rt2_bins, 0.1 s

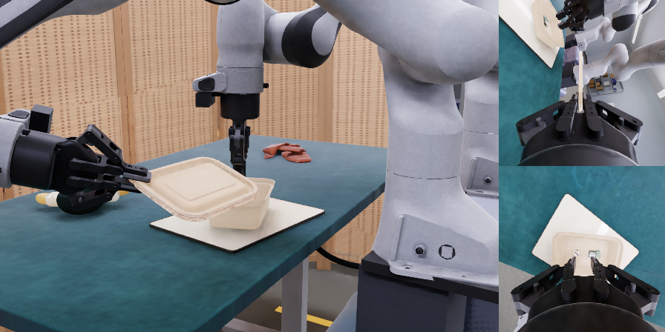R 349 258 101, 1 0 -100, 52 -86 1, 33. L 298 575 160, -68 -69 -25, -35 1 94, 8. Camera -232 1062 340, 56 -80 -22, -82 -57 0

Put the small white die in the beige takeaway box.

0 129 125 132 127 128 142 158 128 128 128 128 128 128 255
